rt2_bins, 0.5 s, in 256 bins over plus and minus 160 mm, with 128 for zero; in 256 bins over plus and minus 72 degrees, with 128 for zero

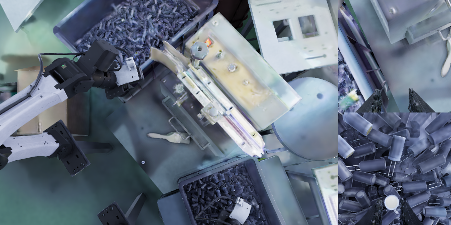R 345 -381 40, 15 6 -99, 43 -90 1, 19. L 335 203 223, 45 -18 -87, -36 -93 1, 28. Camera 316 -47 953, 9 13 -99, 81 -59 0

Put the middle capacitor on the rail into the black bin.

0 129 128 128 128 128 128 176 128 128 128 128 128 128 177
